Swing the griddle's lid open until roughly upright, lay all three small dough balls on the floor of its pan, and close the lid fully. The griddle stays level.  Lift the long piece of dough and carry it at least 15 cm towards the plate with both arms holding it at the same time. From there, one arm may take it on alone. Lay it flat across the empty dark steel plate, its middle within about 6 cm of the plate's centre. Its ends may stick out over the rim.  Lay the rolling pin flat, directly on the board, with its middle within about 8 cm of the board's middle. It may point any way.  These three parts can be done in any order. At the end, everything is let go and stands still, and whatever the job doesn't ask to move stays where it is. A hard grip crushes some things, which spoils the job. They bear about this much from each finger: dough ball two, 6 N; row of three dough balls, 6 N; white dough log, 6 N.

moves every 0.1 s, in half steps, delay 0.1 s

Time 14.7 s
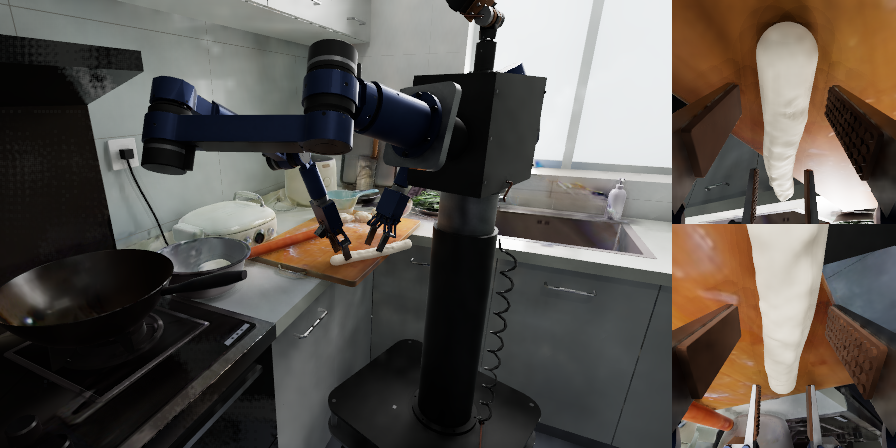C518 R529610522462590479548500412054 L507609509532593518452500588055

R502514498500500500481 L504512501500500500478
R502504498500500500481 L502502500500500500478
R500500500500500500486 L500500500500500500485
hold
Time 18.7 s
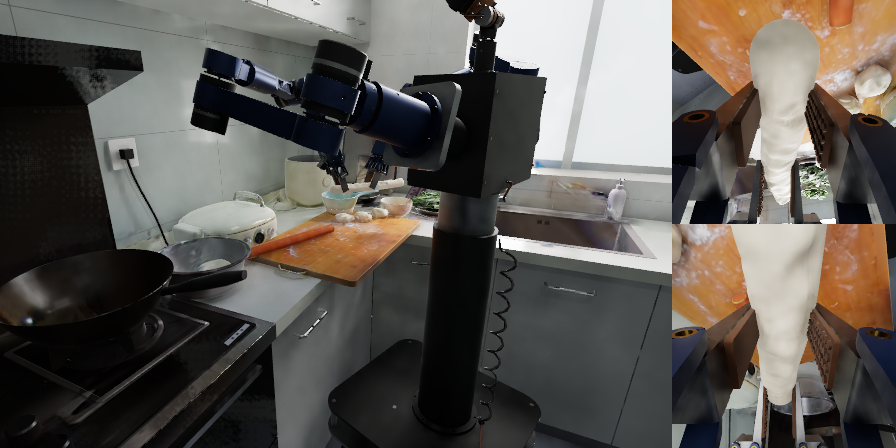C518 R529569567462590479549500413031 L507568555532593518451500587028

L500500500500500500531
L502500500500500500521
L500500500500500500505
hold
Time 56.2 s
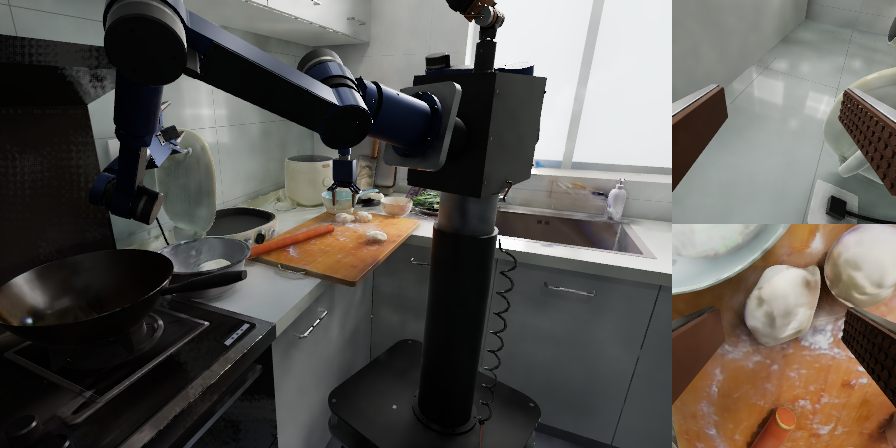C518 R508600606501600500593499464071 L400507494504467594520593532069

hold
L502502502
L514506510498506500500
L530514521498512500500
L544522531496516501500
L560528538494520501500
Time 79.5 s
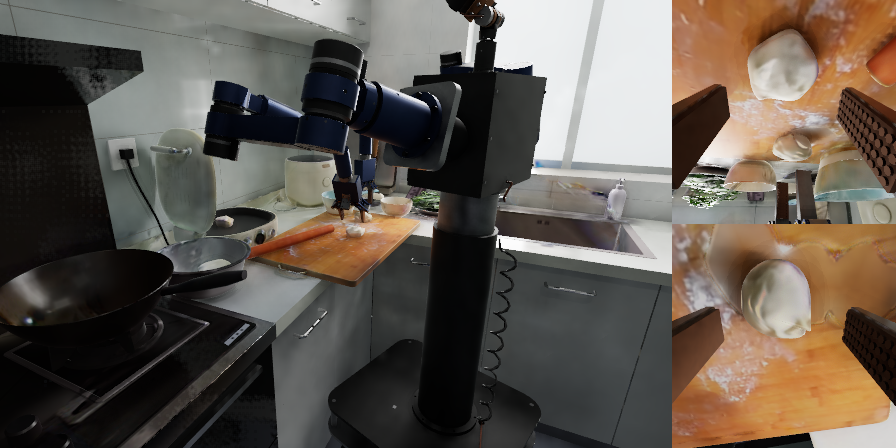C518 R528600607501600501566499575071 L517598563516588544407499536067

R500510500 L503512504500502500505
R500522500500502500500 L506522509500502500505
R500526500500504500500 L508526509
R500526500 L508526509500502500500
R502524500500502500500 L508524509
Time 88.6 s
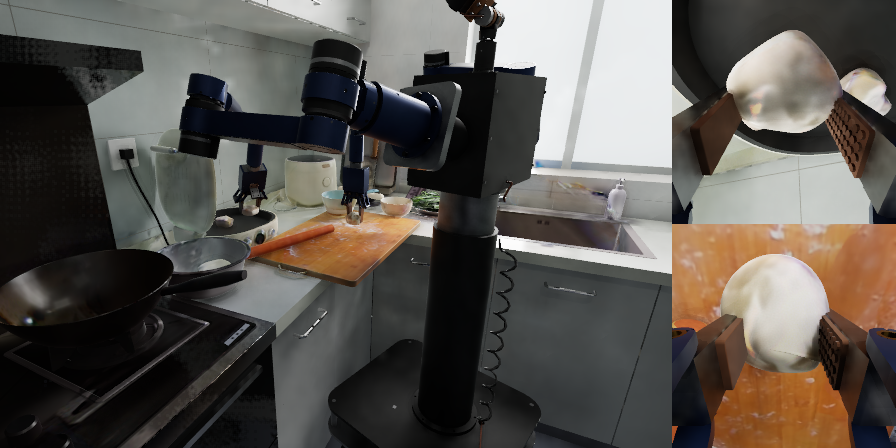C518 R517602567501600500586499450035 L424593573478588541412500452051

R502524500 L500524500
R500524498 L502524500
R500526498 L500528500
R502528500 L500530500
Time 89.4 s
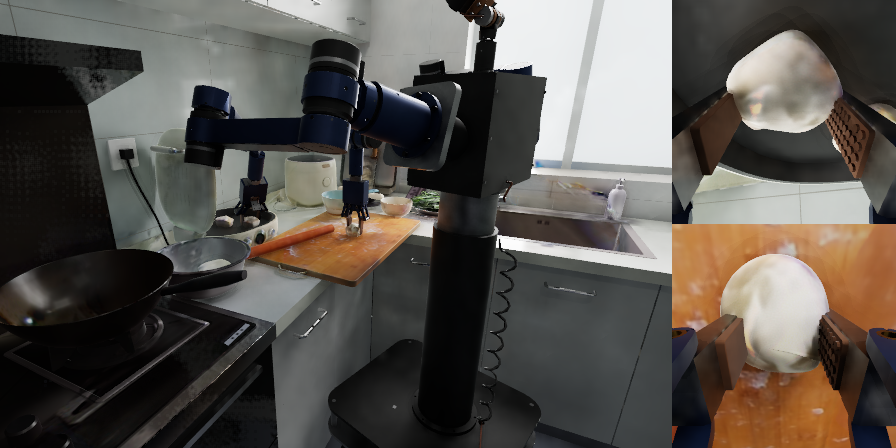C518 R517612567501600500586499449045 L424603573478588541412500452055

R500500500500500500526 L500500500500500500513
R500500498500500500508
hold
hold
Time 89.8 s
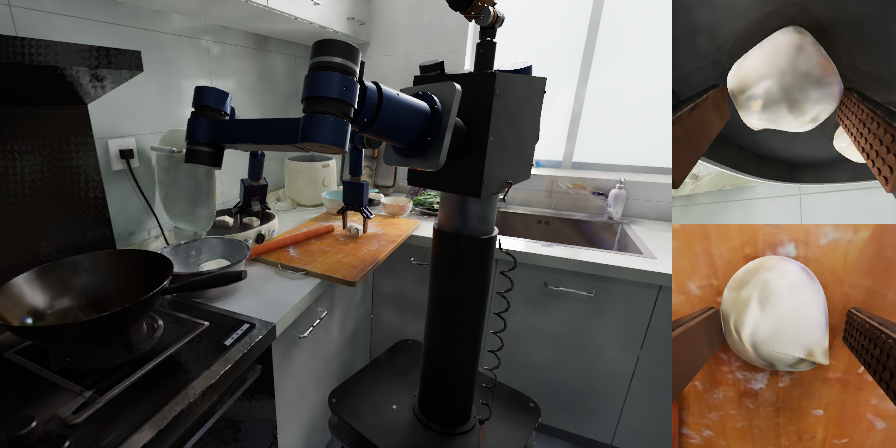C518 R517612566501600500586499449071 L424603573478588541412500452067

hold
R503466504 L500478500
R505434505 L500458500
R525422526 L498448502
R546422543 L498446502
R555426555 L498440502
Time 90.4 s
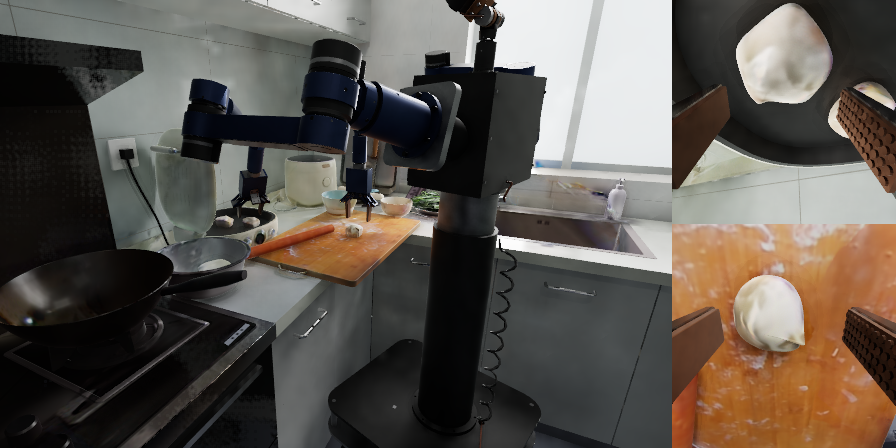C518 R523597570501600500586499450071 L424594573478588541413500451067

R559430557 L498434502
R559434559 L498434502
R560434552 L500436500
R561432556 L500434502
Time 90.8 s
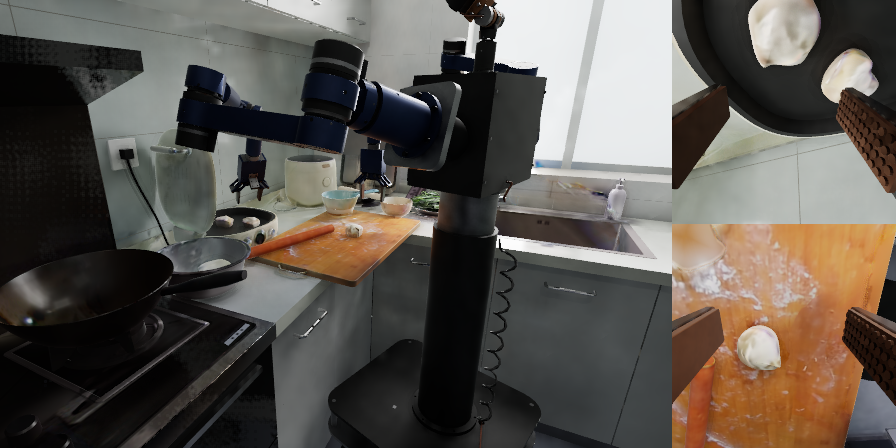C518 R536583581501600500586499450071 L424580573478588541413500451067

R561432556 L498434502
R534460532 L498462502
R506488511 L498488502
hold
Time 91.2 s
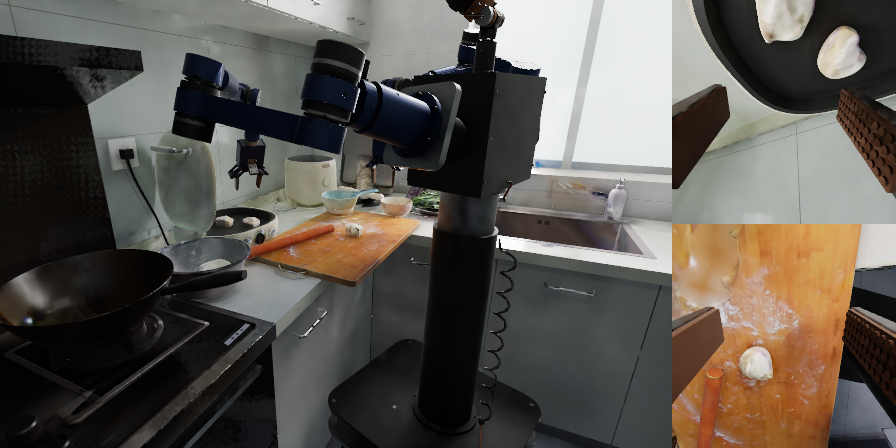C518 R544574589501600500586499449071 L424572573477588541413500451067

hold
L552522509498516502500
L682570520495558505500
L831614510492600503500
L727576496496566499500
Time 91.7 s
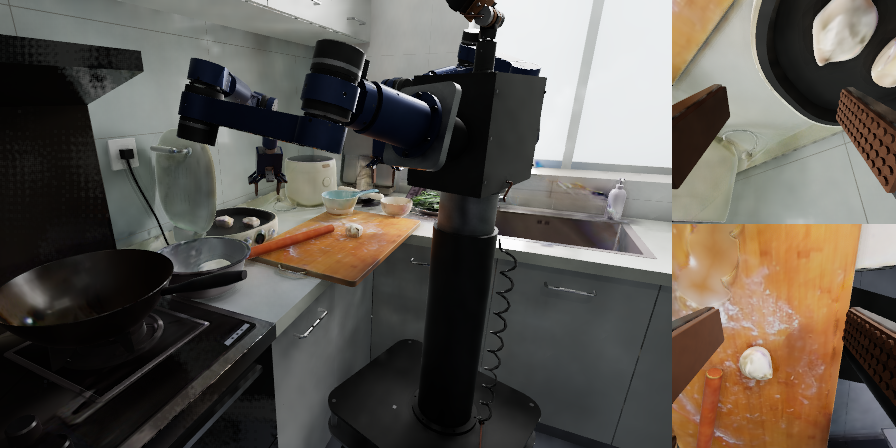C518 R544574589501600500586499449071 L461585576493589545400497491067

L743566463499570496500
L818570429503594495500
L699540444499554496500
L601516464501526496500
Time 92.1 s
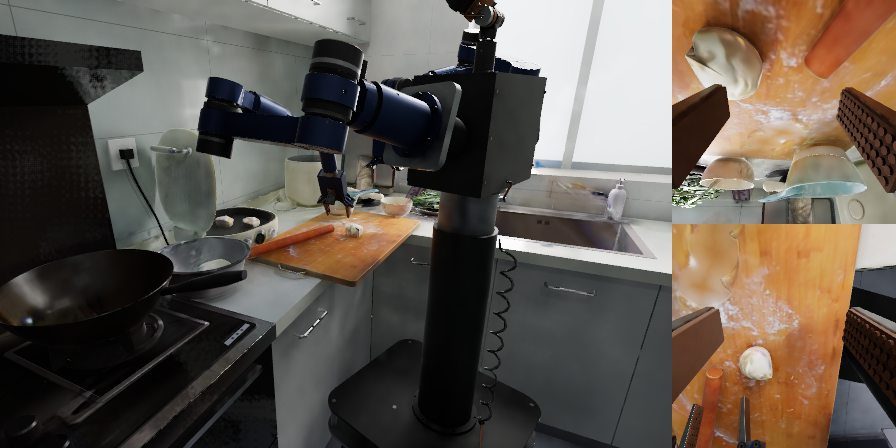C518 R544574589501600500586499449071 L510597565517589542408499539067

L553508480502516498500
L521504490
hold
hold
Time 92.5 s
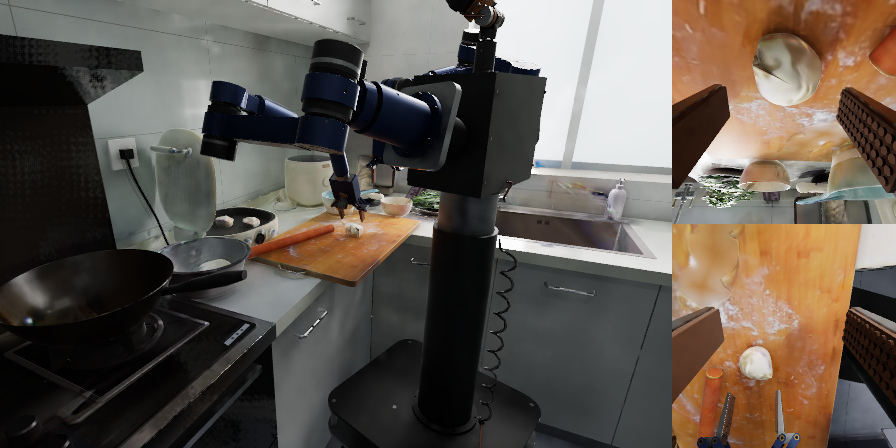C518 R544574589501600500586499449071 L516597563521588542411500545067

hold
L503512504500500500505
L503524506500502500505
L505528505
L505528507500502500500
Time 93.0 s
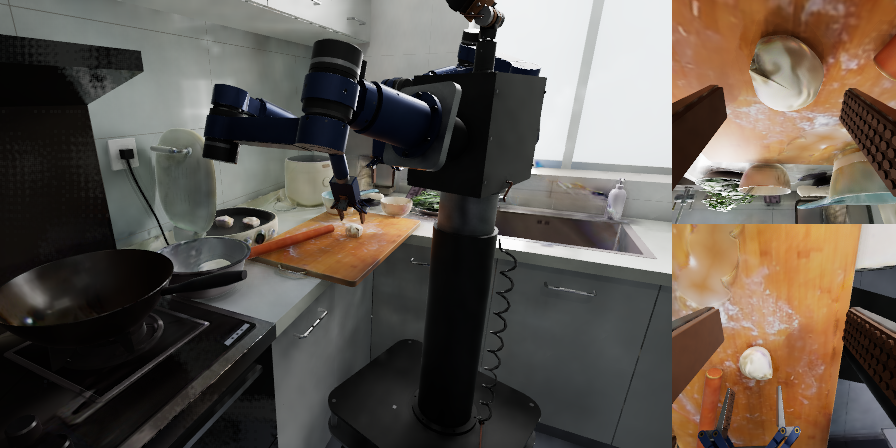C518 R544574589501600500586499449071 L517601564521589542411500545071

L507522505
L507522505500504500500
L507526505
L507528505500502500500
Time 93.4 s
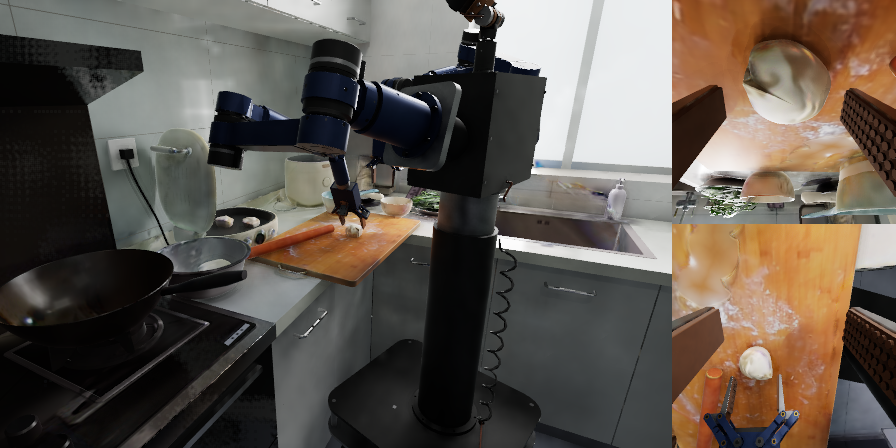C518 R544574589501600500586499449071 L518606565522588541412499547071

L507526505500504500500
L505522505
L502510502500500498470
L500502500500500500470
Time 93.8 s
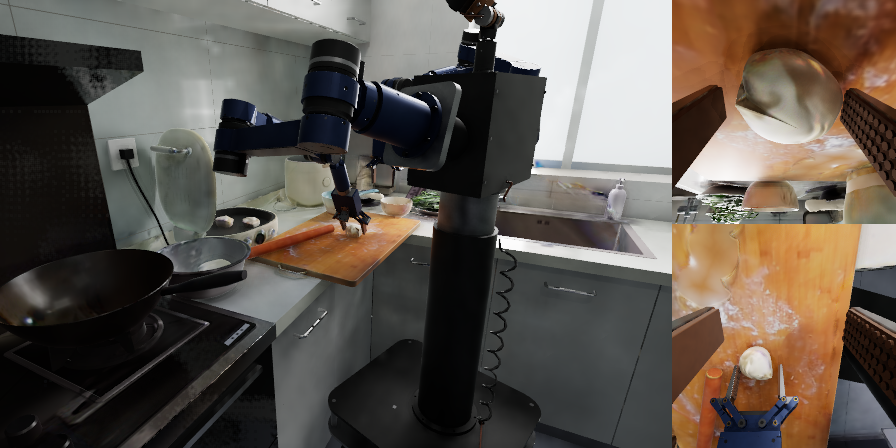C518 R544574589501600500586499449071 L519610566523588541413500549063

L500500500500500500478
hold
hold
hold
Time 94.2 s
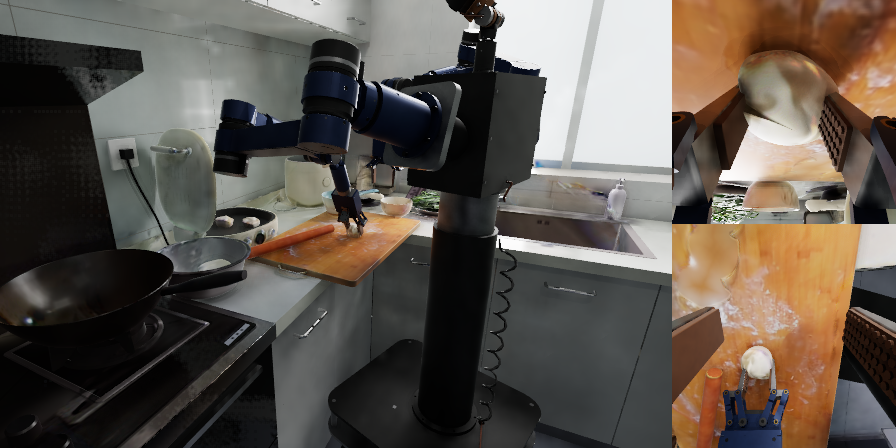C518 R544574589501600500586499449071 L519610566523588541413500549039

hold
L500500500500500500494
L500500500500500500494
L500500500500500500495
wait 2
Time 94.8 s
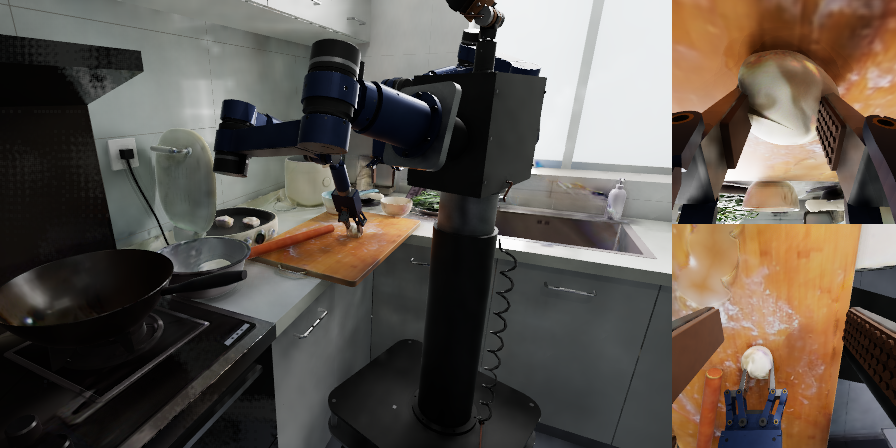C518 R544574589501600500586499449071 L519610566523588541413500549035

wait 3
L500474500
L500448500
L498428502
L498414502
L480414504
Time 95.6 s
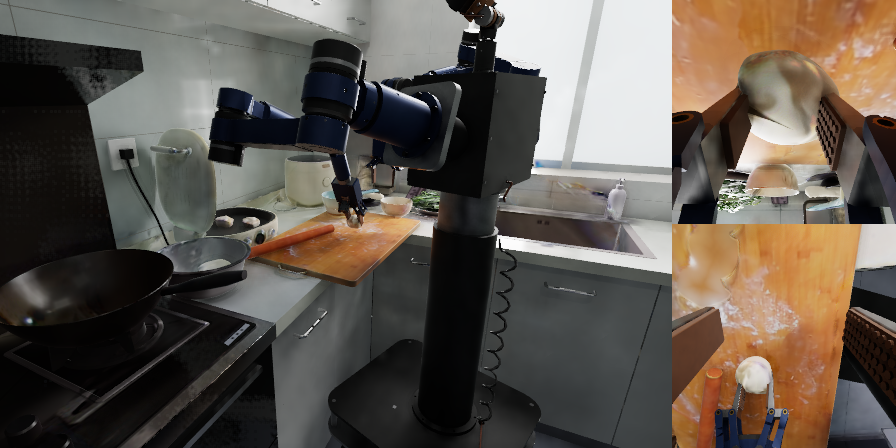C518 R544574589501600500586499449071 L519597566523588541413500549035

L466422504
L448430505
L436440503
L458468503
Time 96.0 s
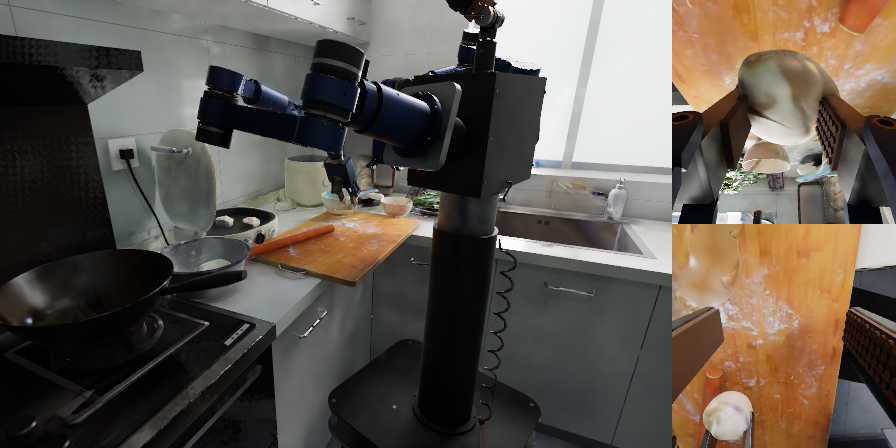C518 R544574589501600500586499449071 L509582566523588541413500549035

L486490502
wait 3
L494502501500498500500
L476506502498490500500
L450510505496478501500
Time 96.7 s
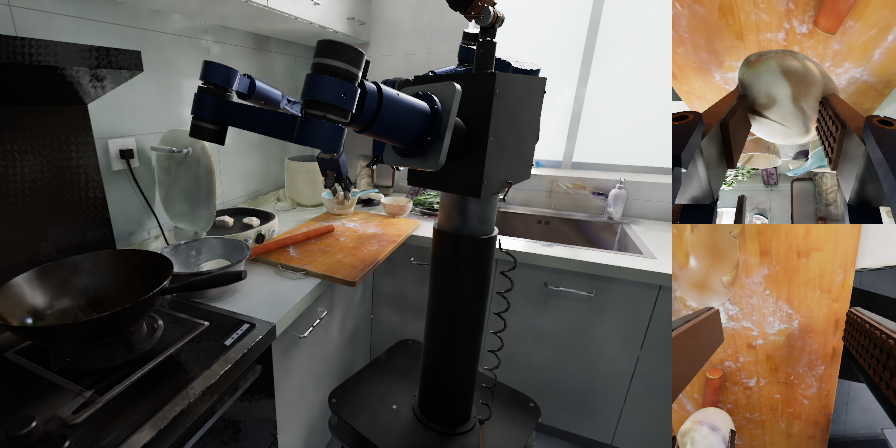C518 R544574589501600500586499449071 L506581567522588541411500546035

L426512507494470501500
L402514507494462501500
L383516505494452501500
L370518499496446501500
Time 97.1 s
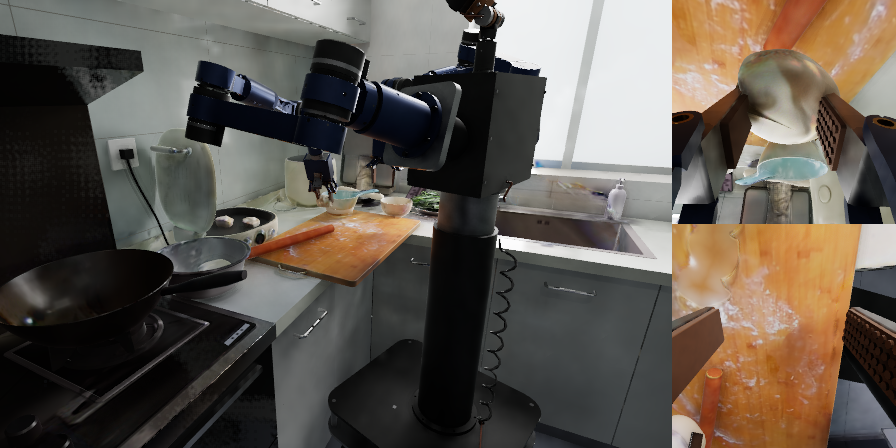C518 R544574589501600500586499449071 L486584568509590542402501518035

L360518492496444501500
L351518486496442501500
L346514481498438502500
L347512472501438504500
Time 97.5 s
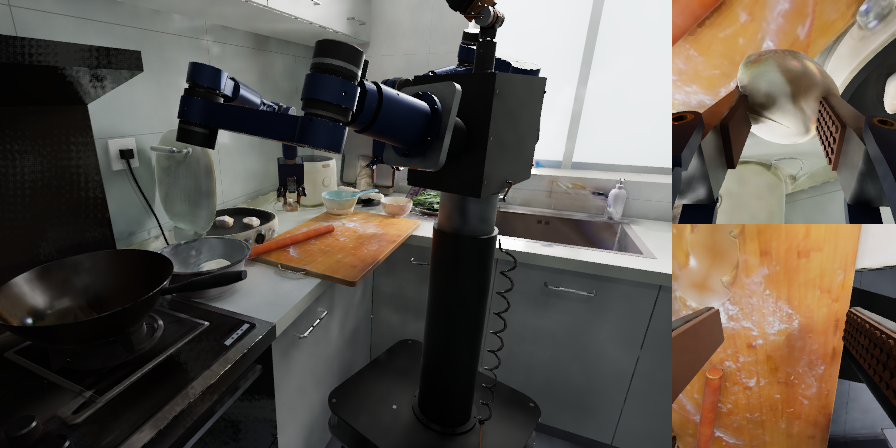C518 R544574589501600500586499449071 L455587566490591539404501473035

L358510466503442504500
L363506461503444504500
L375504459505450503500
L391502460505456505500
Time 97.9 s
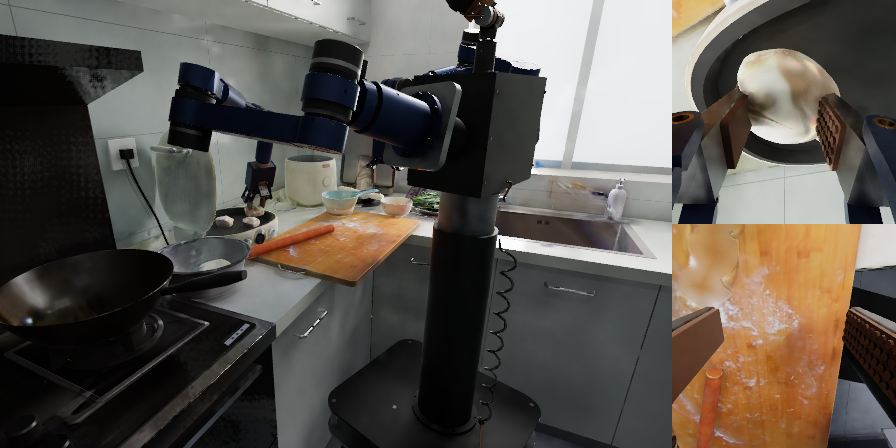C518 R544574589501600500586499449071 L425589559472590534423501436035

L410500463503464506500
L437498475503476504500
L463500484502486502500
L487500494
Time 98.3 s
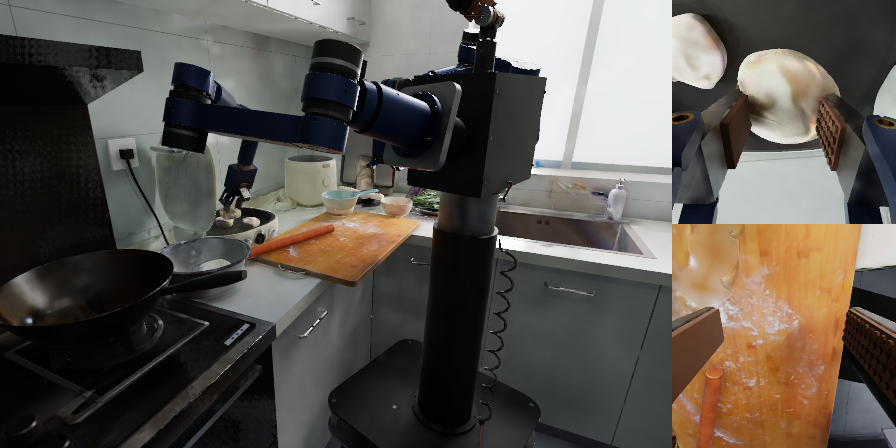C518 R544574589501600500586499449071 L411589553464588530438500422035

hold
hold
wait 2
L500512500
L500524500
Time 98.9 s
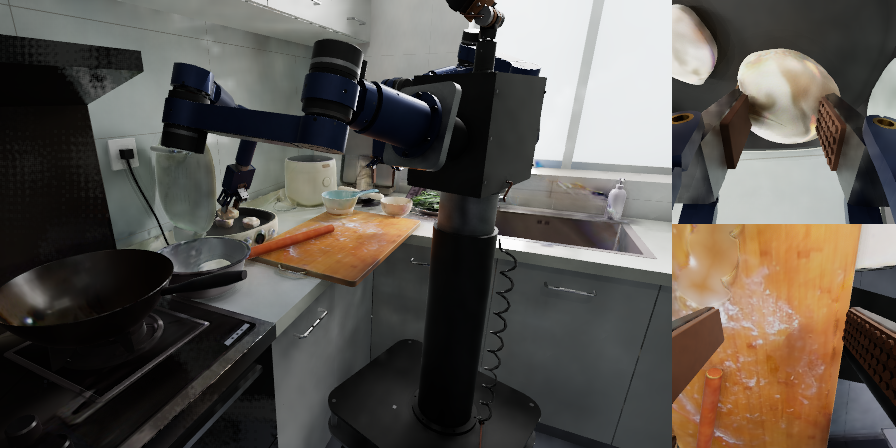C518 R544574589501600500586499449071 L410589553463588529438500421035

L500530498
L502530500
L502524500
L500524500
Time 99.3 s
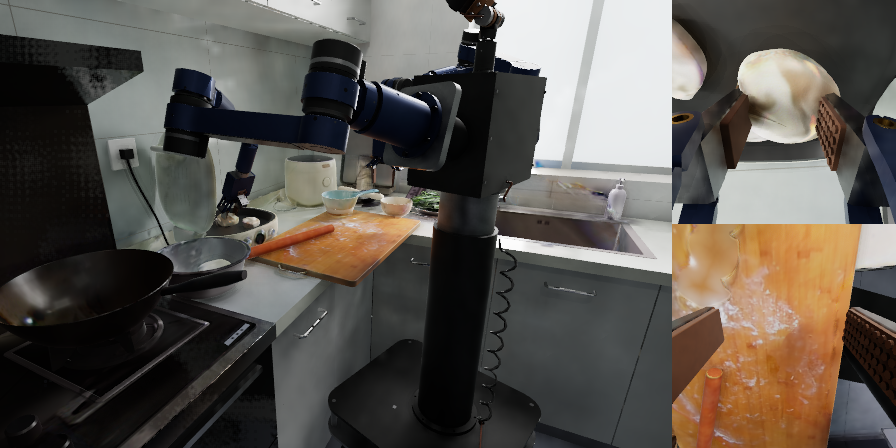C518 R544574589501600500586499449071 L410595553463588529438500421035

L500528500
L502530498
L502530498
L500522500
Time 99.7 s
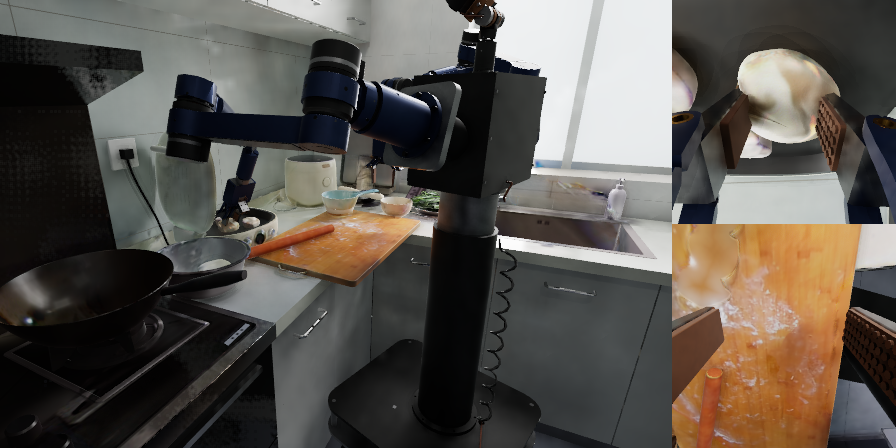C518 R544574589501600500586499449071 L410601553463588529438500421035

L500512500500500500533
L500504500500500500533
L502500500500500500524
L502500500500500500506
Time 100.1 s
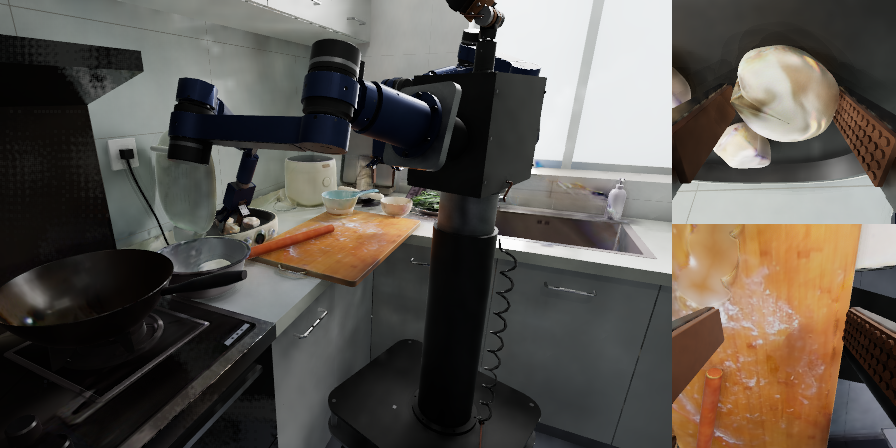C518 R544574589501600500586499449071 L410602553463588529438500421067

hold
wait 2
L500478500
L500454500
L498434502
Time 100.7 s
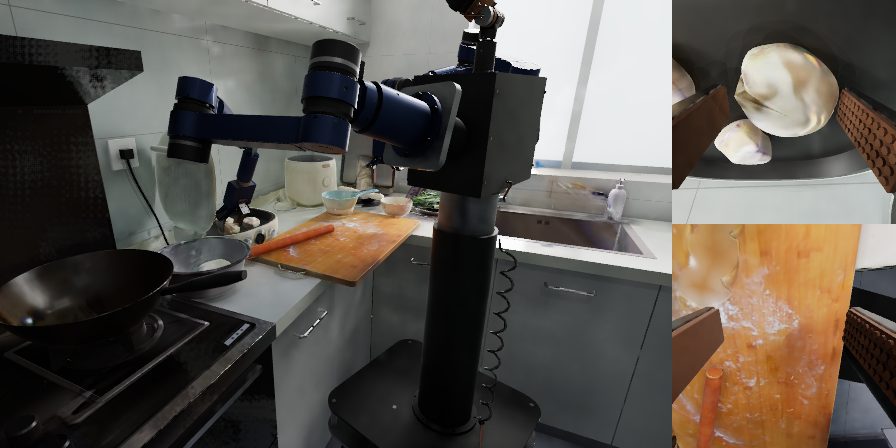C518 R544574589501600500586499449071 L410598553463588529439500421067

L498426502
L498454502
L498486502
hold
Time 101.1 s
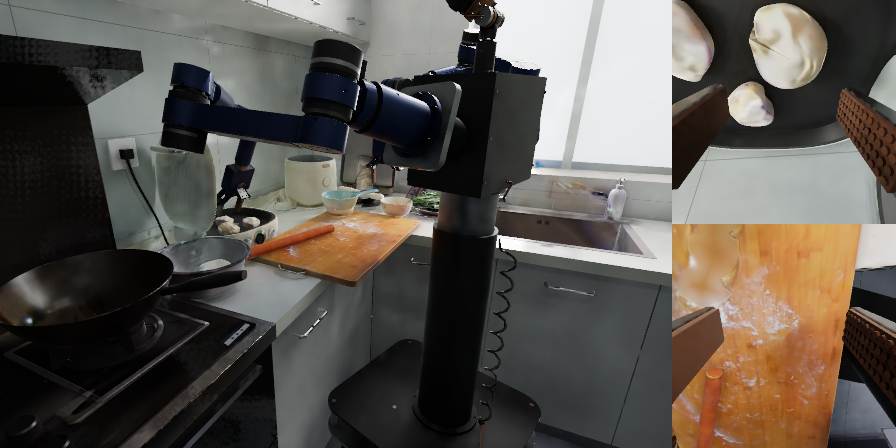C518 R544574589501600500586499449071 L410589553463588529439500421067

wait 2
L524476475498496502500
L548450453499492504500
L557438441502494500500
L557440435503496493500
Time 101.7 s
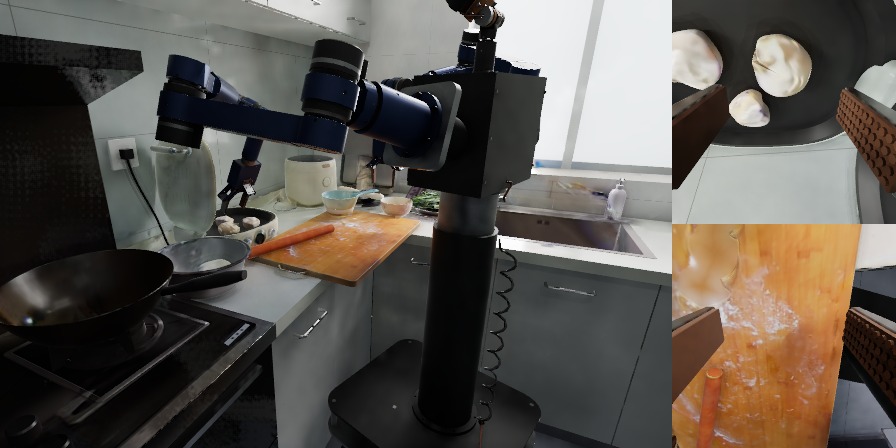C518 R544574589501600500586499449071 L419581544461588527442500419067

L550434428506496487500
L544430425509496484500
L531426421511496480500
L524426419514496477500
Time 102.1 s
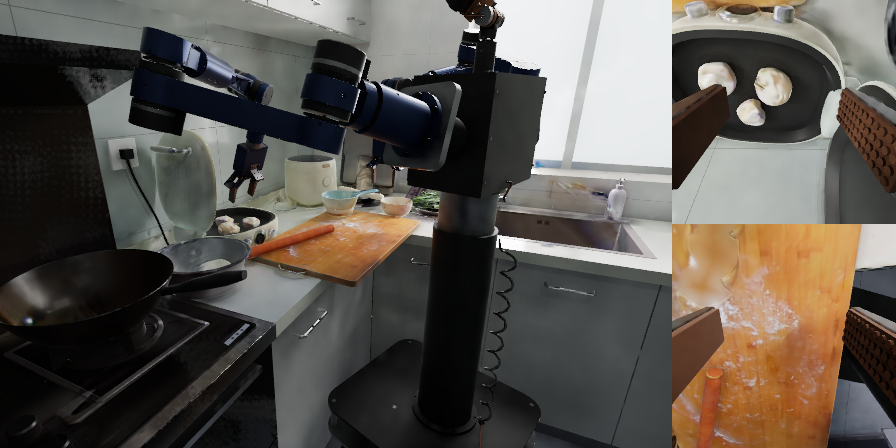C518 R544574589501600500586499449071 L430567528472591531444511418067

L510434421520494474500
L501442425523496469500
L492466445518496476500
L487484464513494483500
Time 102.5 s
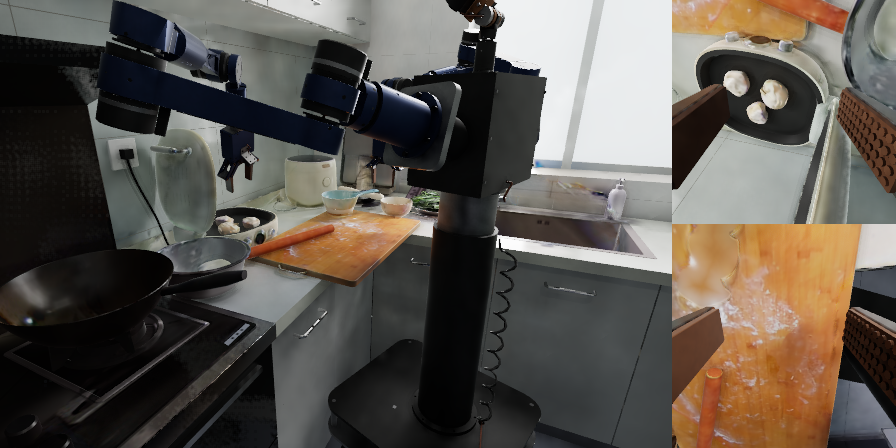C518 R544574589501600500586499449071 L431555514489589544450533420067

L491494471512496486500
L491494471512496488500
L493496481507498493500
L491500481508498490500
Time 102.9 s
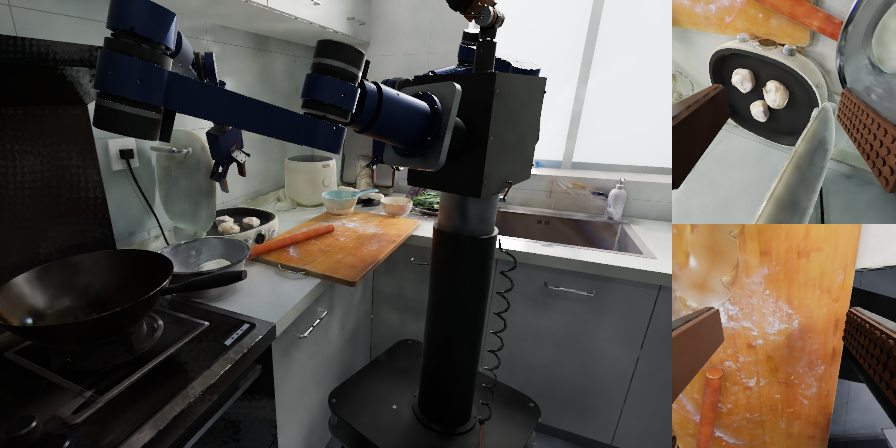C518 R544574589501600500586499449071 L429554508496586550455543422067

L488504478514498485500
L485506472515496483500
L488506478512496488500
L486512480512496488500
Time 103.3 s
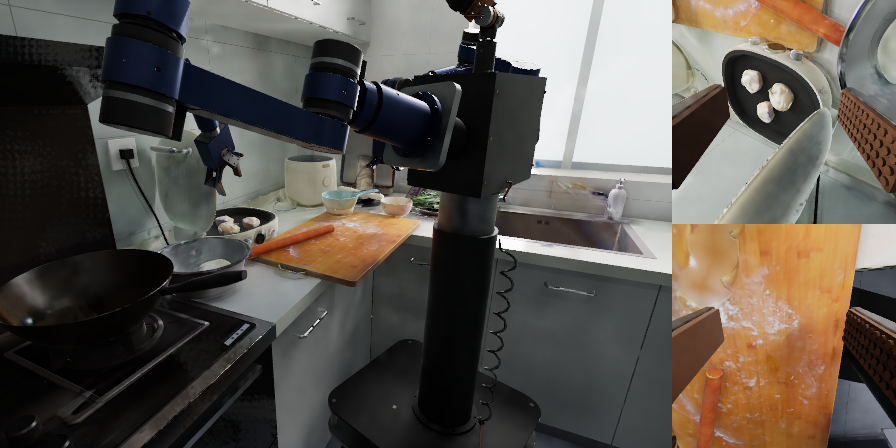C518 R544574589501600500586499449071 L427554505504580559460555427067

L484514480516498485500
L484518477515496483500
L489514484510496490500
L488516488510496490500
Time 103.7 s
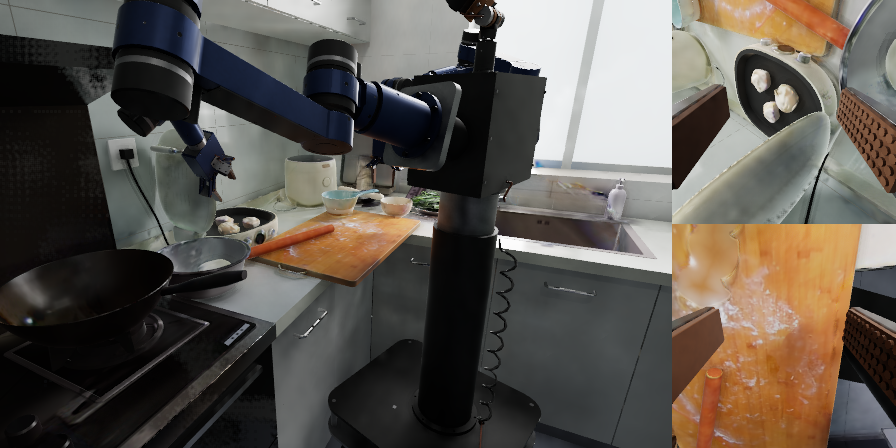C518 R544574589501600500586499449071 L425556501510573568466567434067

L483518487516498487500
L481522485518496485500
L486518488510496488500
L486518490510496490500
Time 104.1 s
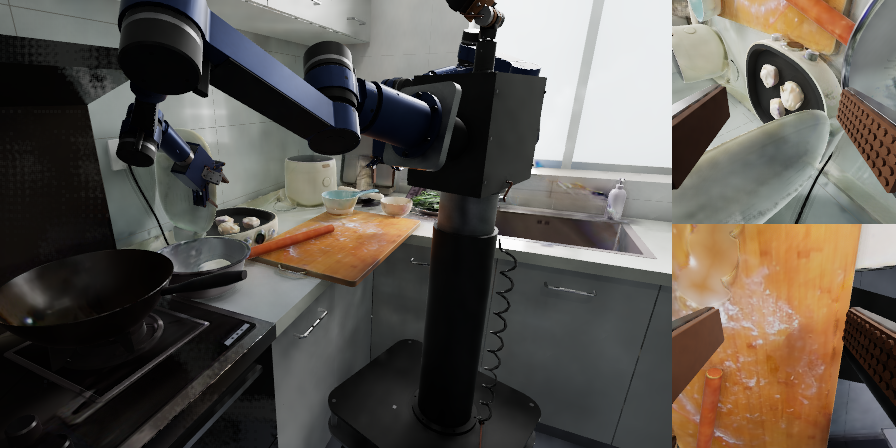C518 R544574589501600500586499449071 L422560499515563576473576441067

L482516493518496489500
L480520491520496486500
L487516494512498490500
L485514497510496490500
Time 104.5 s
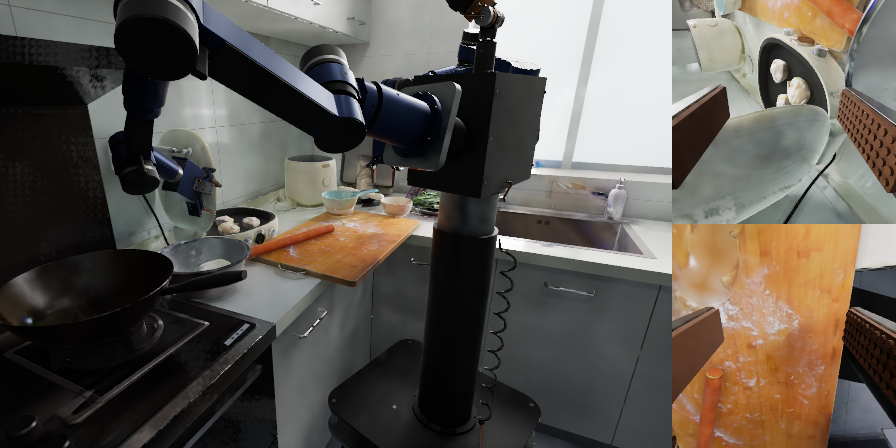C518 R544574589501600500586499449071 L418562498518552583480585452067

L475510498518496489500
L475512498520496488500
L484512499511498492500
L484506501511498492500
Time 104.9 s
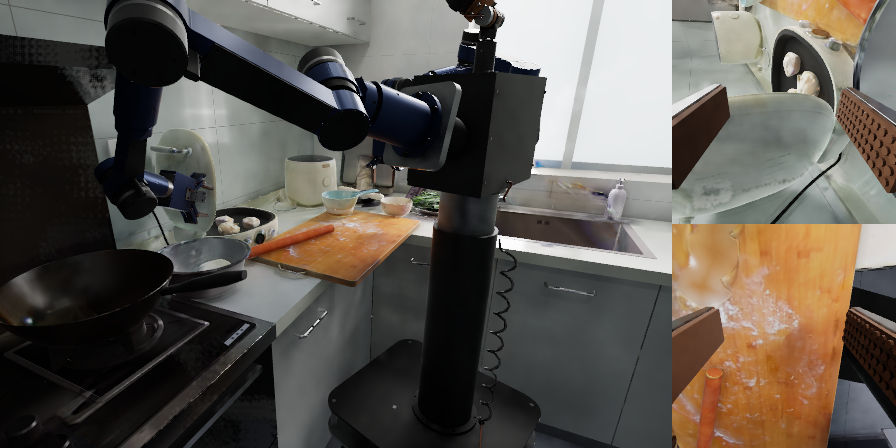C518 R544574589501600500586499449071 L414564498520540589487592462067

L476498504517496493500
L474500503519496491500
L476500502515496491500
L478496504513496494500
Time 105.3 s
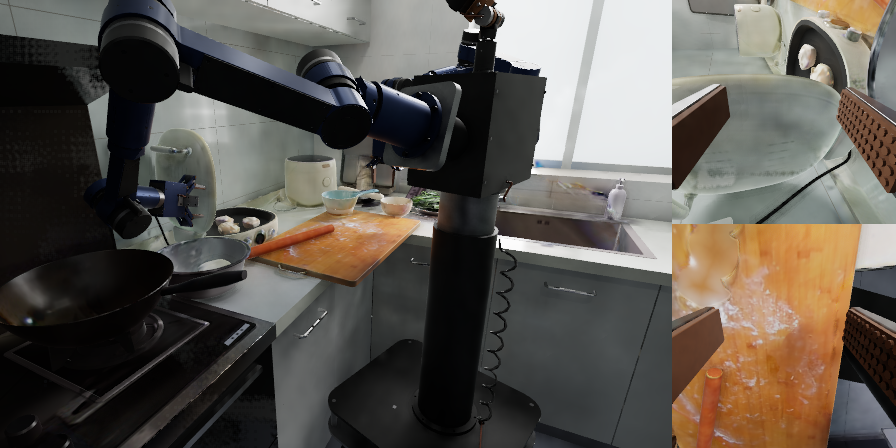C518 R544574589501600500586499449071 L409563498520527594493596474067

L477490506513498494500
L477490506511498494500
L477490508513498494500
L475488507513498494500
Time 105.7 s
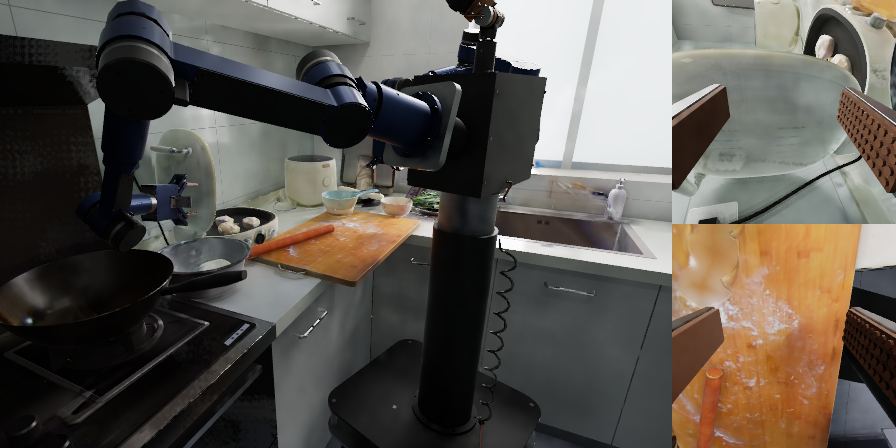C518 R544574589501600500586499449071 L403560500519517597498599483067

L485494505508498497500
L462470513517494493500
L433442522530492487500
L426432527530494488500
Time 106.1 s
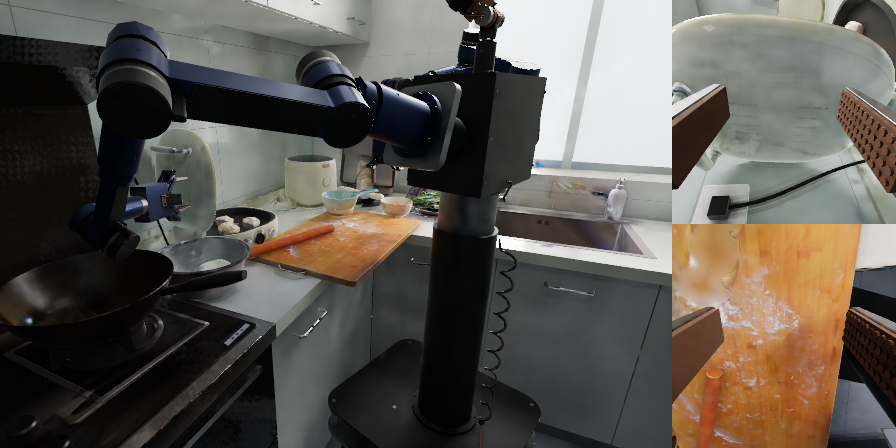C518 R544574589501600500586499449071 L394553502516501599505600498067

L428426529529494491500
L430418529525494491500
L432416530523494492500
L465454518513496496500
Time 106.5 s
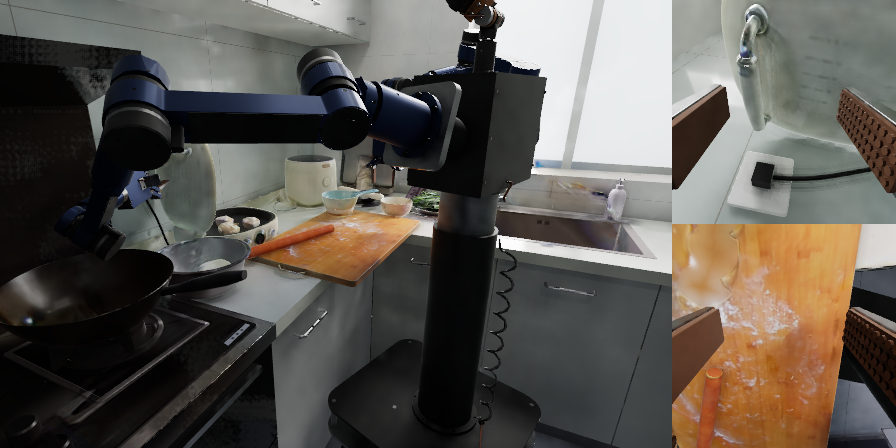C518 R544574589501600500586499449071 L379536508510482598511598517067

L493488505
hold
hold
hold
L500498512498500500479
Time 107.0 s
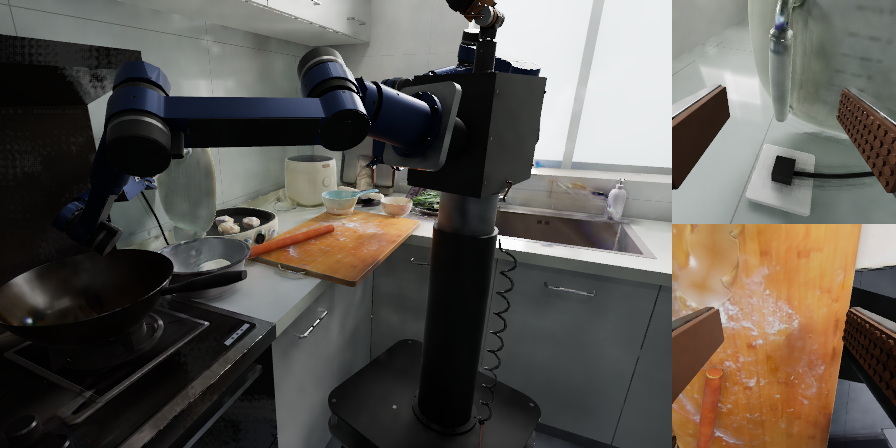C518 R544574589501600500586499449071 L377534509510480597512597519067

L502494524498500500479
L505490528500500500485
L503490526
L502492520
